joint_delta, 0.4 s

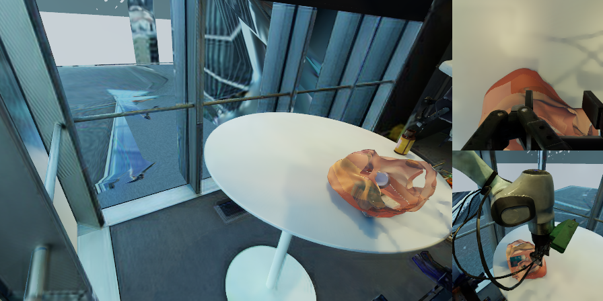R joints -17 -3 -10 -143 3 148 -130, 455 -219 195, 17 -2 -99, -97 -20 -16, 57. Camera 226 562 449, 76 -41 -51, -44 -89 6

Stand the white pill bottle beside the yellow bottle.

R520396549380465555600499
